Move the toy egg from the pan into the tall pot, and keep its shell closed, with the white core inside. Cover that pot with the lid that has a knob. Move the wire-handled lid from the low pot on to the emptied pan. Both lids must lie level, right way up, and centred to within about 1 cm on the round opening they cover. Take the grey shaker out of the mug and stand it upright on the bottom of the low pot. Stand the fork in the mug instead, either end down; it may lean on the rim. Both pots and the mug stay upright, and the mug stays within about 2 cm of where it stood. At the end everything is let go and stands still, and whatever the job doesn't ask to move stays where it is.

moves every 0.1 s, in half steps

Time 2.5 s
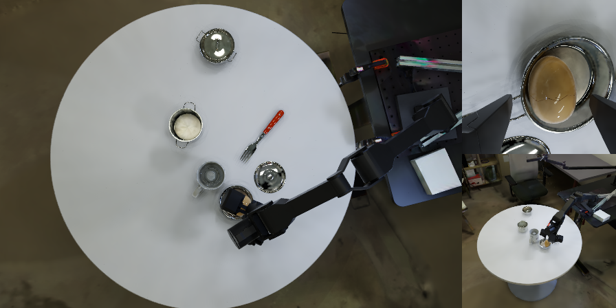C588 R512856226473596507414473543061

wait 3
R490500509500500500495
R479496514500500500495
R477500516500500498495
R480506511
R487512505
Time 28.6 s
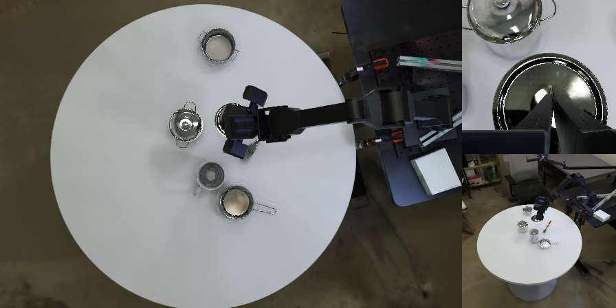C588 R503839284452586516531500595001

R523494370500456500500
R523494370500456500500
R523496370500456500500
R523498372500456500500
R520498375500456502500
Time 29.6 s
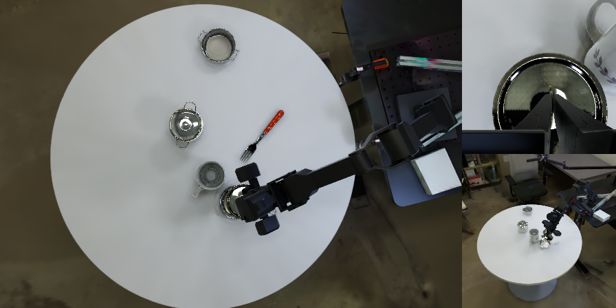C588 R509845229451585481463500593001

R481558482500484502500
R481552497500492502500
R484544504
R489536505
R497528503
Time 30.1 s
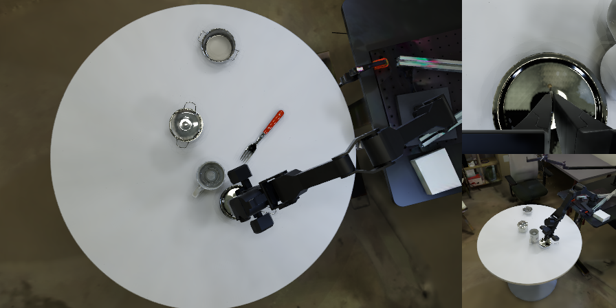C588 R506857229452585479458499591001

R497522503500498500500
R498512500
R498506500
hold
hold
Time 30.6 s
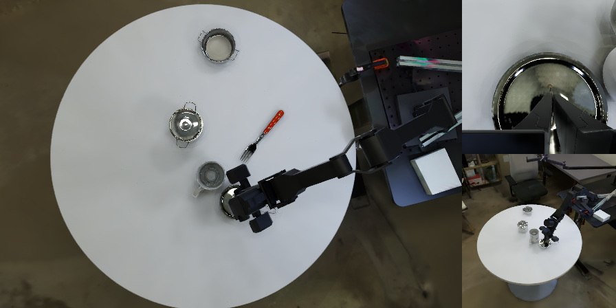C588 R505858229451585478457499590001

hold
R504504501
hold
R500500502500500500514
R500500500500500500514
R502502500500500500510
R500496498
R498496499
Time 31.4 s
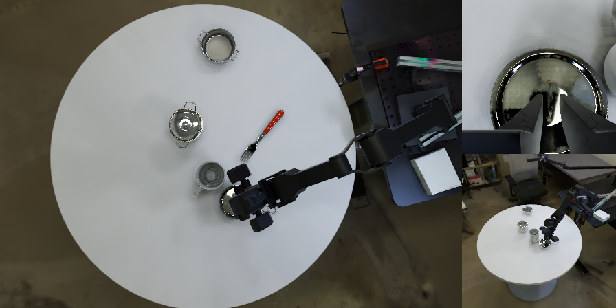C588 R506859229452585478457499590013

hold
hold
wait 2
R504486501
R509472504
R503444514501502498500
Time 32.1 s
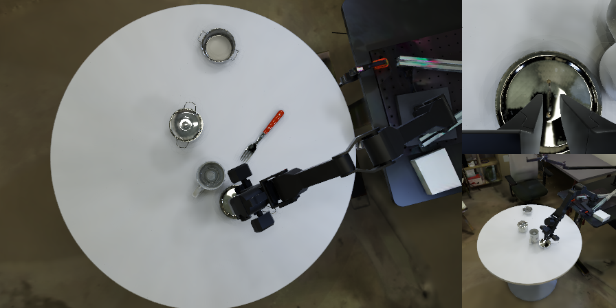C588 R507855230452585478457499590013

R500426525502504493500
R479412547504510491522
R460408564504516491522
R446418578503518489510
R439430577503518489500
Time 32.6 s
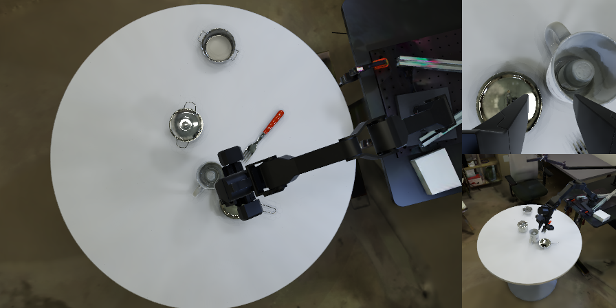C588 R498834243457589486468499595035

R446482557503514489500
R456528536503510489500
R472546511502504493500
R484540504
R491518498
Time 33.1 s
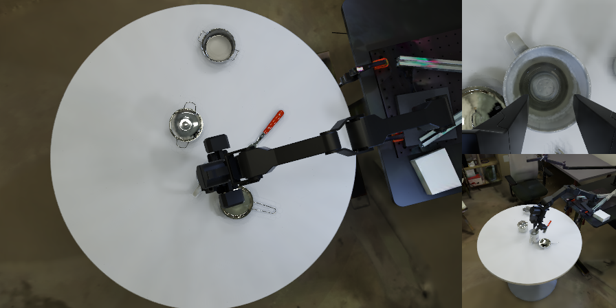C588 R490840250462592490473499596035

R496504499
hold
hold
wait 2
R495512497
R490524494
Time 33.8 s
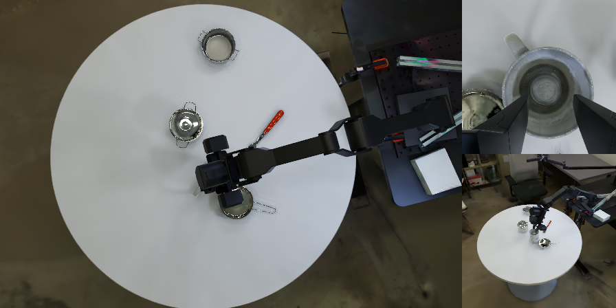C588 R489841249462592490473499596035

R490528494499500502500
R491526496
R493524498
R495524497
R496522499
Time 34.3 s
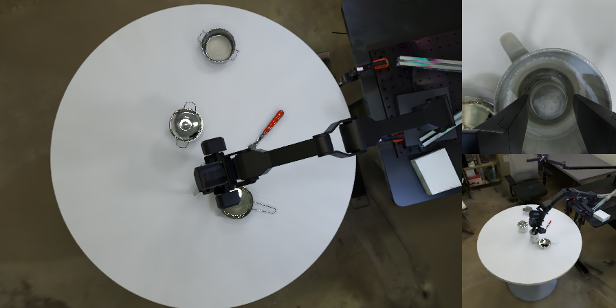C588 R488848249461591490473499596035

R498520500
R500512500500500500495
R500506500500500500495
R502502500500498500495
R500500502500500500495
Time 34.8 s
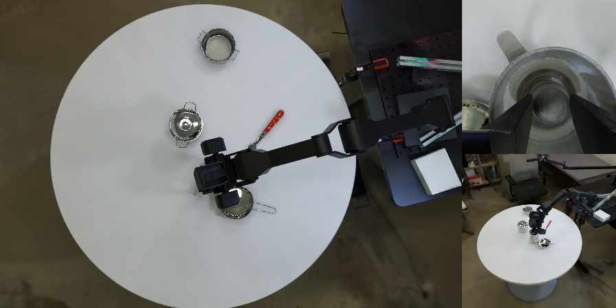C588 R487849248460591490473499596028

R502502500500500500495
R500502500500500500495
R500502500500500500495
R500500500500500500495
R502484500500500500508
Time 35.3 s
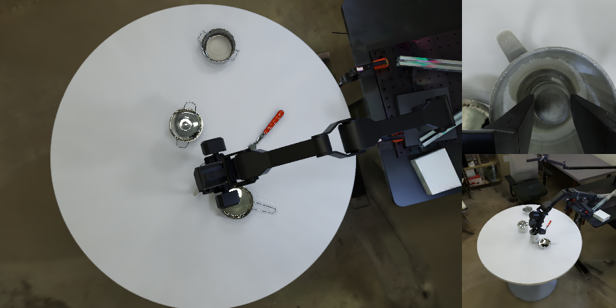C588 R487849248460591490473499596026

R502470501
R504446501500500502500
R502430501499500504500
R505414503498500507500
R506404500498500509500
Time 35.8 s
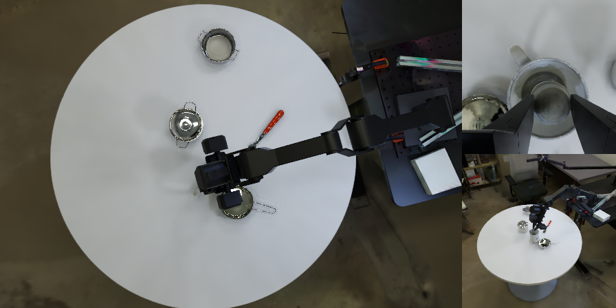C588 R488834249458590489473499596027

R511406512498502507500
R515410525499504504500
R514442564500512500500
R513468598501518498500
R509494617501522498500
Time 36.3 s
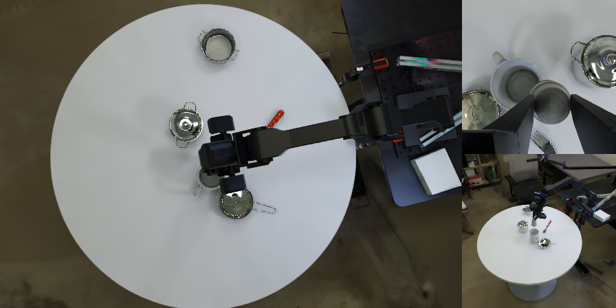C588 R491818263456589493482499598027

R509504624500524498500
R505508627500526498500
R503510625500524498500
R503512625500524500500
R505512625500526500500
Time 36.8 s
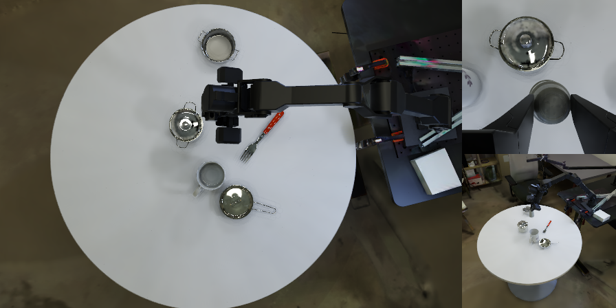C588 R493821295456590502504499600027

R505512627500526498500
R503512625500526498500
R503516625500524498500
R502520623500524498500
R501524617500522500500
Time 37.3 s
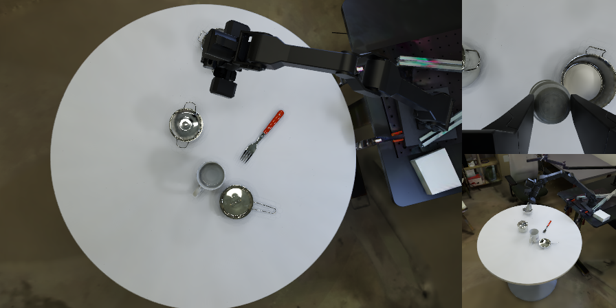C588 R494825326459591511525499597027

R501530611500520498500
R498546591500516498500
R496556573500514498500
R491568539500506500500
R492572517
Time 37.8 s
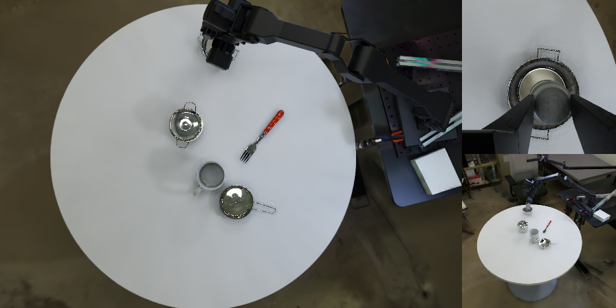C588 R493839344462591515536499593027

R494560501
R496544499
R496528501
R498522500
R498514500
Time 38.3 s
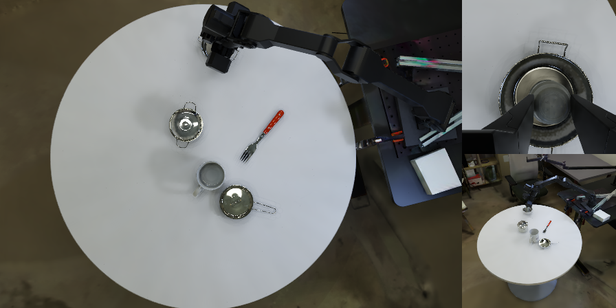C588 R493849344462591515536499593027

R500504500
R498498500
hold
hold
hold
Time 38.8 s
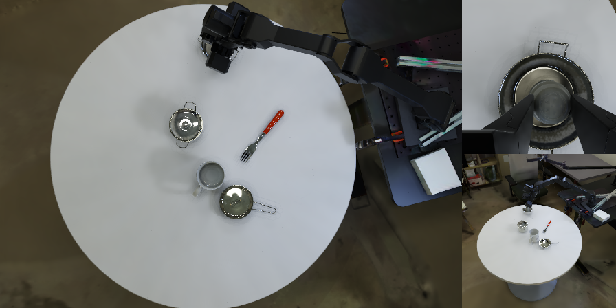C588 R493849344462591515536499593027

hold
R500498500500500500514
R500500498500500500513
R500500500500500500506
hold
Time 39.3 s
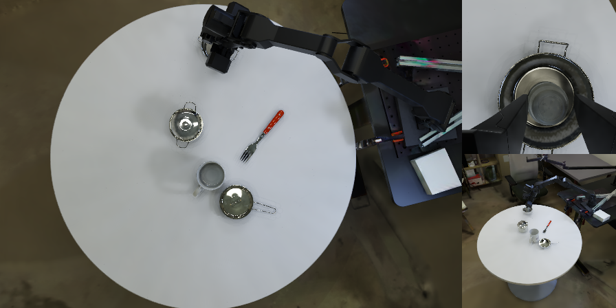C588 R493849344462591515536499593037

hold
hold
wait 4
R503484497
R505468497
R517456477502488493500
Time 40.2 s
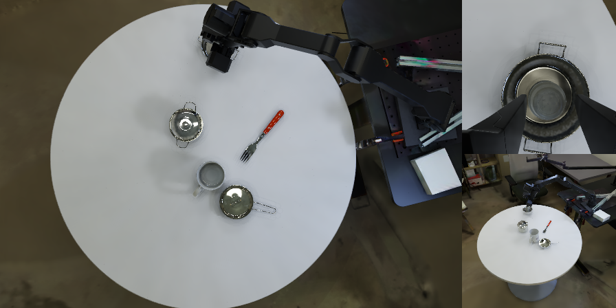C588 R493845344462591515535499594038

R528454458504476484500
R544476421505460480495
R554498395507452478495
R559518382505446478500
R559522382505446478500
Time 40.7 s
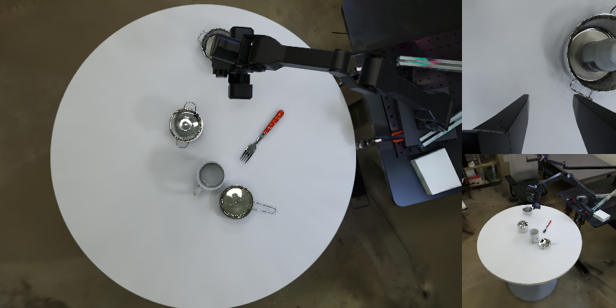C588 R505842321474596507497492600033

R559524382505446480500
R559526382505444480500
R557528382503442481500
R555530385504440483500
R553534392504442483500
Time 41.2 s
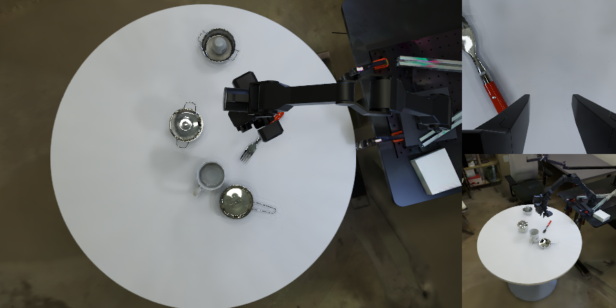C588 R519848292489599501448494585033

R551540400504444483500
R537548425502452485500
R529556445502458485500
R514550474502476491500
R504542491501490496500
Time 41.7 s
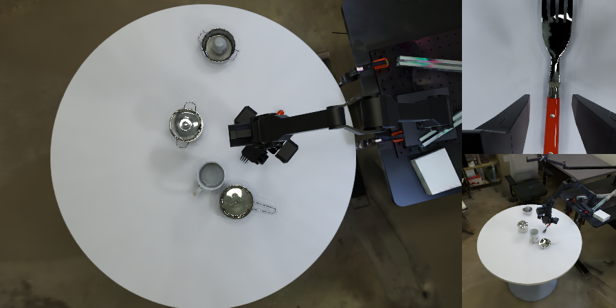C588 R526859277500600500422500563033

R500522502
R500508500
hold
hold
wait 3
R499508502500500500494
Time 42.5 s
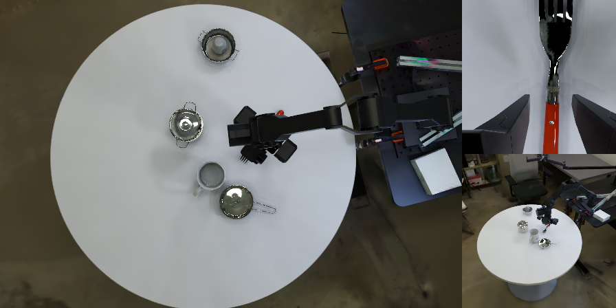C588 R526861277501600500422500563030

R497516503500500500494
R497522503500500500495
R496520501
R498516500
R500516500
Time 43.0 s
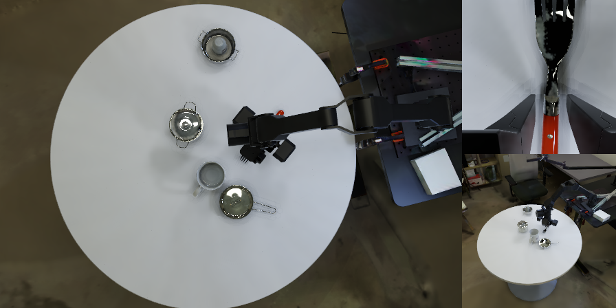C588 R525866278501600500422500563023

R500510500500500500488
R502506500500500500488
R500500498500500500493
R500500500500500500493
R500500500500500500494
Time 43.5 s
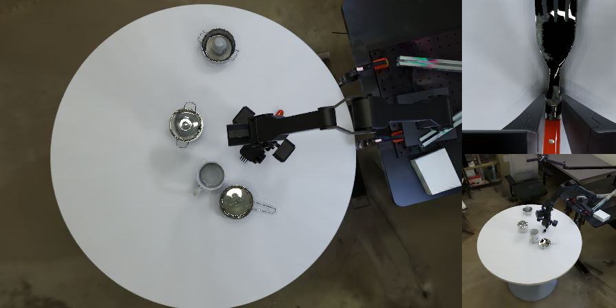C588 R525867278501600500422500563010

R500500500500500500494
R502500500500500500495
R500500500500500500504
hold
R500484502
R500468500
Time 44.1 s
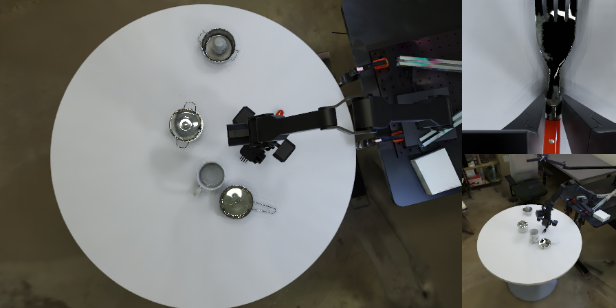C588 R525865278500600500422500563010

R495442495497508513500
R490422494496516526500
R468406481491524539500
R451400469488528549500
R433406457482528550500
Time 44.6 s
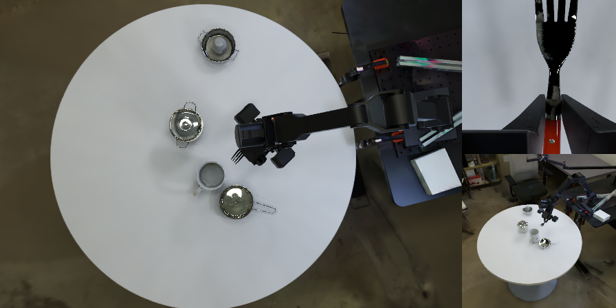C588 R518845274472596496436484575010

R422412452479526549500
R414420446477524547500
R409426443474522546500
R407432441470518543500
R406432439470516543500
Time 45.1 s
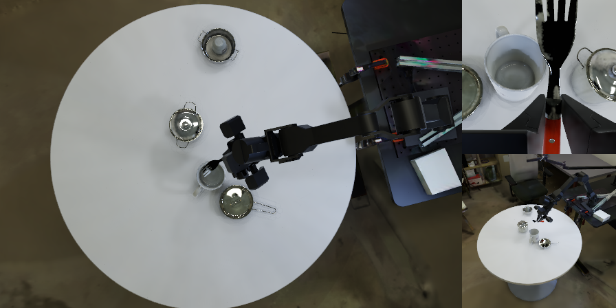C588 R496827260436575486459482589010

R406438439467516541500
R408442437463514540500
R420466446464512536500
R432490453465510532500
R472536478480506518500
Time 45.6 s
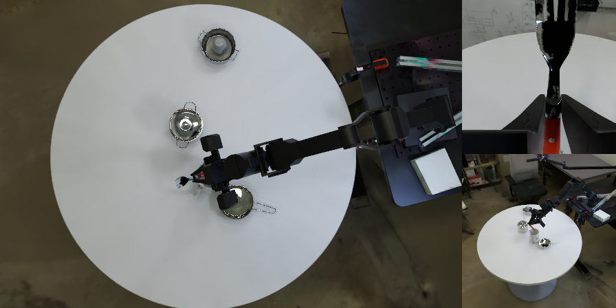C588 R477820246415547477473498596010

R505568497493502506500
R520584507
R520582507
R516564504
R513550501
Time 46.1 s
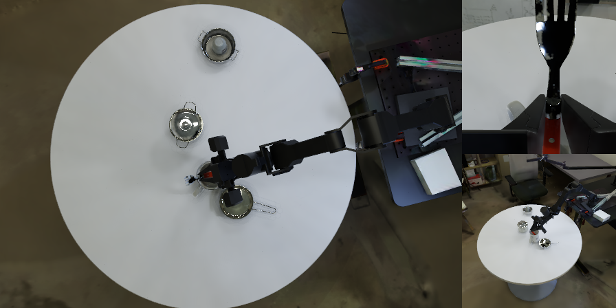C588 R481838247414546477474499596010

R507534504
R507528502
R504514501
R502506500
hold
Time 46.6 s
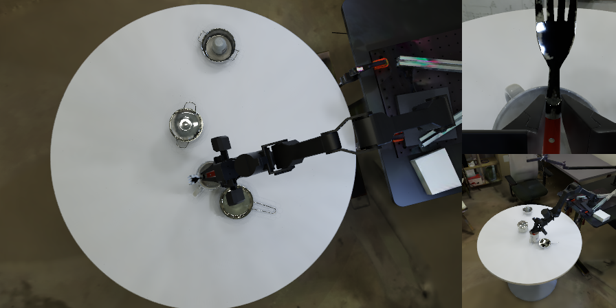C588 R482843248414546477474499596010

R498496499
R498496500
R498496500
hold
R500498500500500500514
R500498500500500500513
R500498500500500500509
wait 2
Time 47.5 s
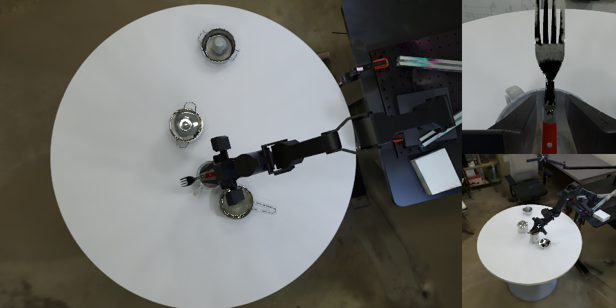C588 R482843248414546477474499596022

hold
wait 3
R511488503
R522478507
R542460510504500491540
R553446515506500482540
